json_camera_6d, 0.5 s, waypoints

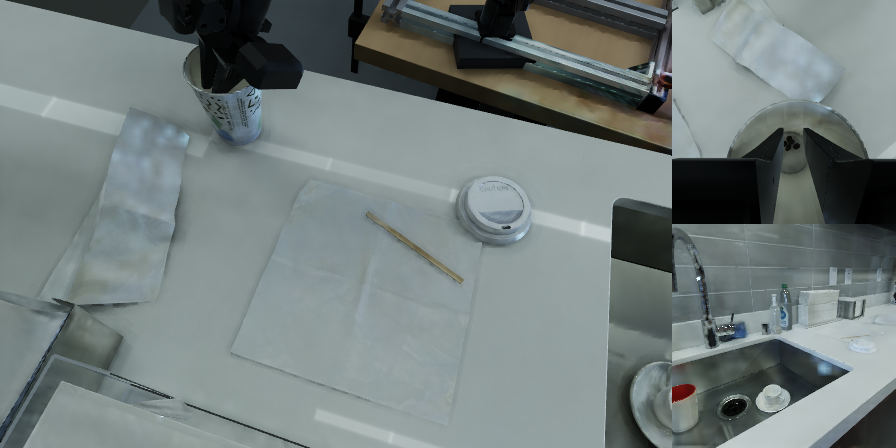R -141 -160 558, -43 67 60, -61 -71 36, 17. Camera 516, 2 -46 -89
{"arm": {"position": [-0.141, -0.160, 0.558], "rotation": [-0.666, 0.213, -0.715, -0.610, -0.707, 0.358], "gripper": 0.017}}

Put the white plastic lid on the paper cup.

{"arm": {"position": [-0.134, -0.174, 0.533], "rotation": [-0.635, 0.170, -0.753, -0.613, -0.704, 0.359], "gripper": 0.030}}
